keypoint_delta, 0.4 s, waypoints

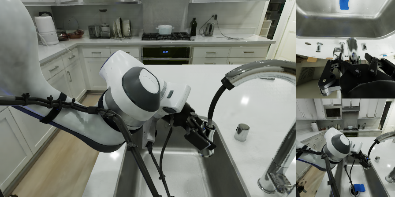R 169 336 357, 75 66 0, 1 0 100, 88. Camera 498, -1 50 87, 100 2 0

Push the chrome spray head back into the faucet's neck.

R500499500500499504501499495
